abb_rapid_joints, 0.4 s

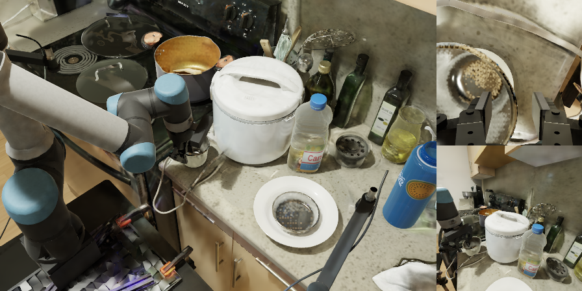R joints -215 -92 138 -141 -83 35, 407 -85 33, 15 5 -99, -93 -34 -15, 33. Camera -101 -677 925, 49 45 -74, 68 -74 0
MoveAbsJ [-215.1,-91.6,137.7,-141.4,-83.0,35.2], vmax, fine, tool0;
g_MoveTo 32.9;

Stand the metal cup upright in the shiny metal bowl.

MoveAbsJ [-215.0,-89.7,138.3,-143.4,-83.0,35.3], vmax, fine, tool0;
g_MoveTo 0.0;
